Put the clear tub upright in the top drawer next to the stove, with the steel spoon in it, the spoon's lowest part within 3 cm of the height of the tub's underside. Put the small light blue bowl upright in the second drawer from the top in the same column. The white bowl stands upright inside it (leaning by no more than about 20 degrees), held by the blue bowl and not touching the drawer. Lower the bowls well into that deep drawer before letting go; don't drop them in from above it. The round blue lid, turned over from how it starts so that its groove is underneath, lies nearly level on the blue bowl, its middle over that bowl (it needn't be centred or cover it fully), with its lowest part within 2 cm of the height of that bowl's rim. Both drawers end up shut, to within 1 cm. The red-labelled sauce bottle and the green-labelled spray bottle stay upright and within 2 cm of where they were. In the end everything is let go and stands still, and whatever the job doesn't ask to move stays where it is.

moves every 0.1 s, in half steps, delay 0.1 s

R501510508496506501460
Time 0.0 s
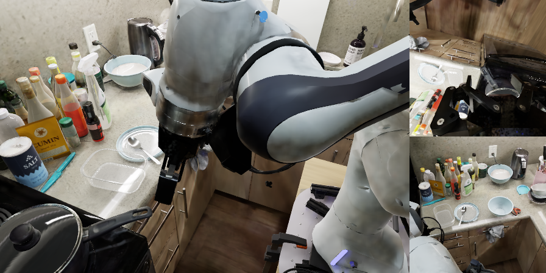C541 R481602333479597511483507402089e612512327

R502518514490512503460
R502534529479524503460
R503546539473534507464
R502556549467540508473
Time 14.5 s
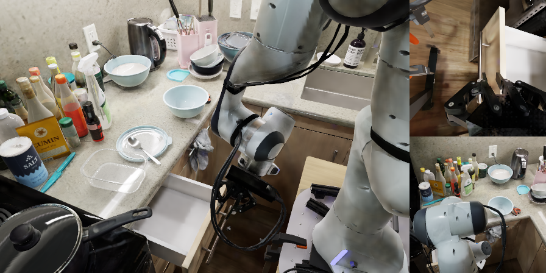C541 R510680367456585469412467534028e552515354

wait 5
R502476502
R505452505
R492416517498500498500
R480386530497502496500
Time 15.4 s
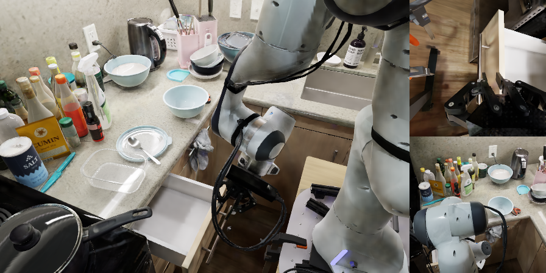C541 R510678367457584468412467533028e555514353

R450372548497506494500
R428370559499508494500
R415382570501504492500
R405398581505498489500
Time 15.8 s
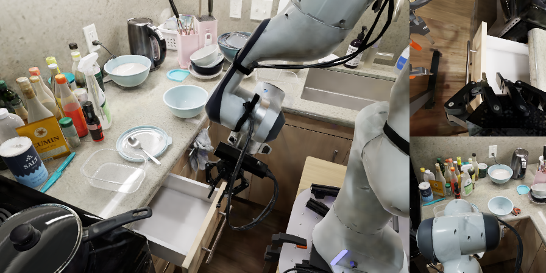C541 R502662372460585465410471533028e570509350

R409426585512486485500
R417450582514478484500
R437474567512478483500
R441492565516472482500
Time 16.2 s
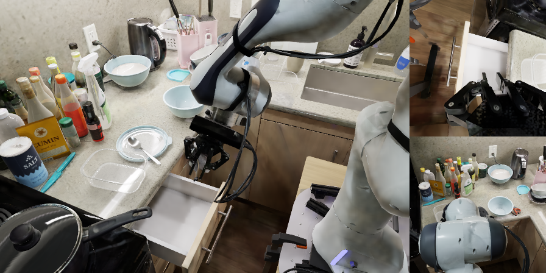C541 R488648383466588468407472523028e574508350

R439500569519466478500
R432500576523462477500
R423498581525460477500
R421498583525458477500
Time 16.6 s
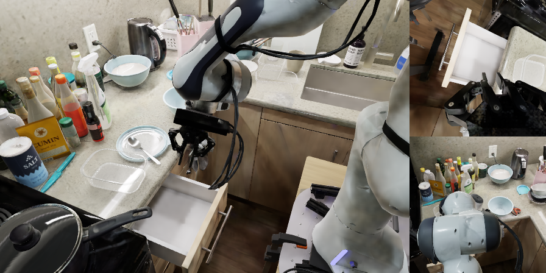C541 R481646389476593472403477505028e568509351

R421500583525458477500
R419504584525458479500
R417508586525456479500
R435512566518468482500
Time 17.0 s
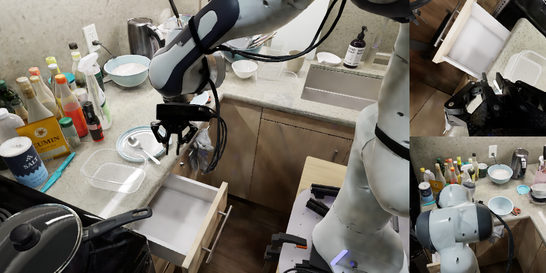C541 R470644400490598481403486479028e556513354

R435520566518466486500
R435526570518462488500
R444524563515466490500
R437532567515466490500
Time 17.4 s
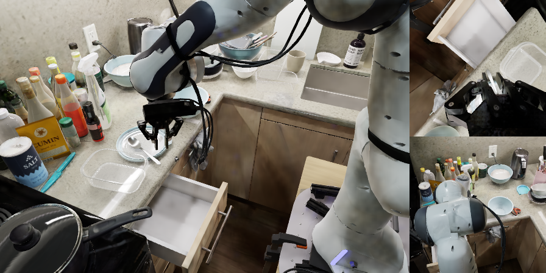C541 R462646407495599487407490464028e548518356

R433540568515464492500
R435540566513464494500
R435544566511466493500
R439542565511468495500
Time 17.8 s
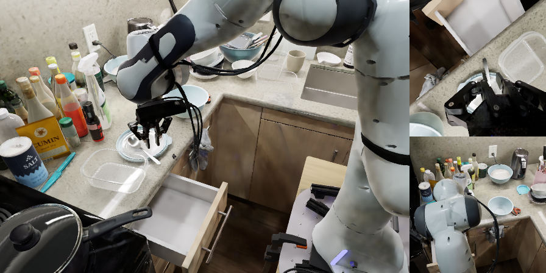C541 R453651414497600492415494448028e539524358

R446538562511472495500e448556542
R453534555509476495500e459550539
R462526548507480495500
R466520544506484497500
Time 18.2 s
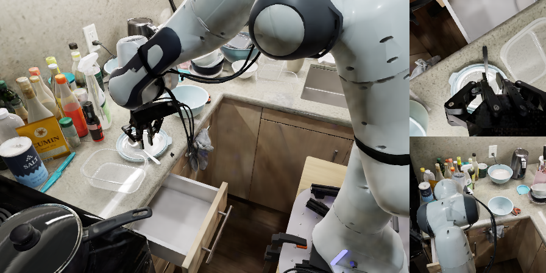C541 R448655418499600495421496439028e533529361

R471516539506486497500
R474514533506486497500
R476514531504488497500
R476514531504488497500
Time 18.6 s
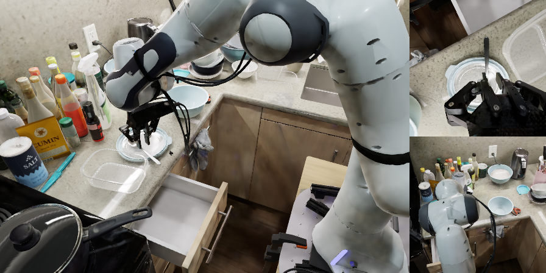C541 R445657421499600496425497434028e531532363

R478516533504488497500
R480514532504490497500
R485510526504492497500
R489508523504494497500
